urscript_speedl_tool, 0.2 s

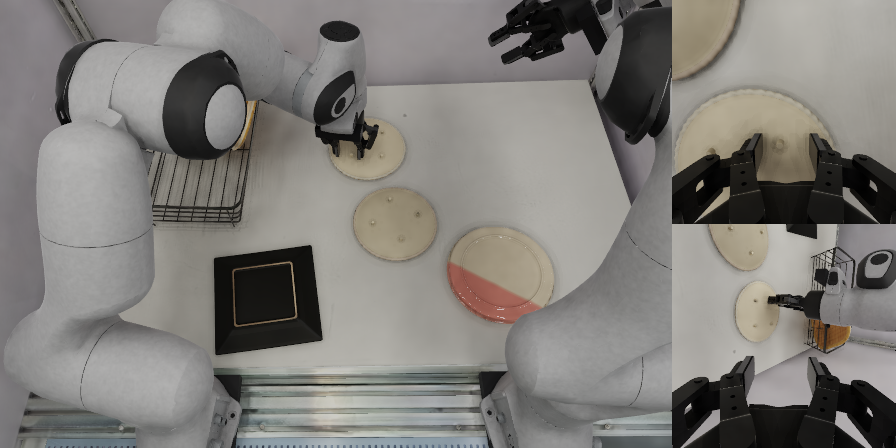R 286 688 749, -79 61 -1, -61 -79 0, 48. L -8 936 707, 3 100 -3, -98 3 20, 42. Camera 973, -3 87 48, 100 4 0

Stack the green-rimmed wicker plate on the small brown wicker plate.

speedl(in_tool([0.000, 0.000, 0.000, 0.00, 0.00, 0.00]), a=5) # right
rq_move(110) # right
speedl(in_tool([0.000, -0.001, -0.001, 0.00, 0.00, 0.00]), a=5) # left
rq_move(130) # left
